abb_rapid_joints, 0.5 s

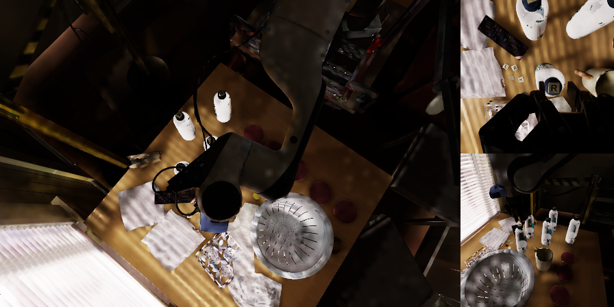R joints 9 35 -4 -89 -9 121 -63, 684 33 237, -5 -17 -98, -96 27 0, 40. Camera 707 116 1009, -19 -14 -97, -56 83 -1
MoveAbsJ [9.2,35.2,-4.4,-88.8,-9.0,120.6,-63.0], vmax, fine, tool0;
g_MoveTo 39.7;

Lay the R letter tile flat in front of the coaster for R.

MoveAbsJ [9.2,35.2,-4.4,-89.1,-9.0,121.2,-62.7], vmax, fine, tool0;
g_MoveTo 39.0;
